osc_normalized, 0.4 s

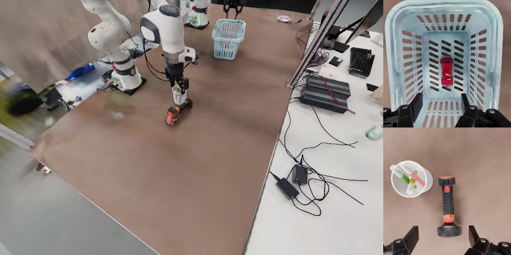R 444 -587 204, 0 0 -100, 96 -27 0, 76. L 410 209 252, 0 -1 -100, -96 -27 0, 60. Camera 819 -1089 768, -29 48 -83, 87 49 -2

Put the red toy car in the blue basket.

done
